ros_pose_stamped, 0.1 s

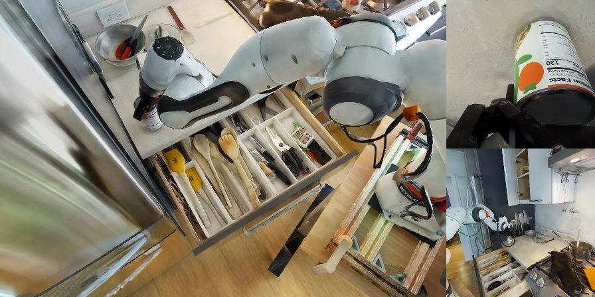R 789 287 83, 39 15 -91, -30 95 3, 76. Camera 247 537 880, 28 -34 -90, -77 -63 0
pose: {position: {x: 0.7892, y: 0.2872, z: 0.0835}, orientation: {x: -0.146, y: 0.966, z: 0.045, w: 0.207}}
gripper: {position: 0.0762}

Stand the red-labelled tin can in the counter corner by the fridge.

pose: {position: {x: 0.7956, y: 0.2877, z: 0.0835}, orientation: {x: -0.140, y: 0.966, z: 0.031, w: 0.213}}
gripper: {position: 0.0360}
